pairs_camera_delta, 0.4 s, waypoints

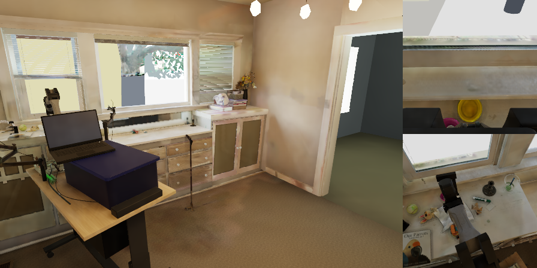R -1550 -188 2499, -44 26 86, 86 -14 48, 23. Camera 617, 0 -96 -27

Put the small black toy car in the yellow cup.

position x=-13 y=+6 z=+24 rotation rx=+21.0 ry=+6.3 rz=+11.8 grip=-10
